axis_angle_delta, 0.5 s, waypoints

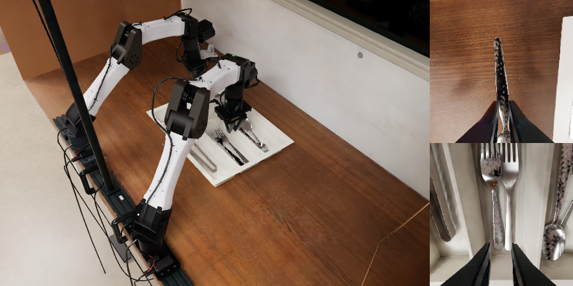R 412 -70 107, -2 2 -100, 100 -7 -2, 20. L 514 286 68, 11 -2 -99, -11 -99 1, 11. Camera -195 -834 987, 41 59 -70, 81 -59 -1

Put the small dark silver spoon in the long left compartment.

right position: -1.7 -6.4 2.7; rotation: -0.05 0.01 -1.00 14.6
left position: -4.7 -3.6 6.3; rotation: 0.17 -0.88 0.45 0.8; gripper: 0.7
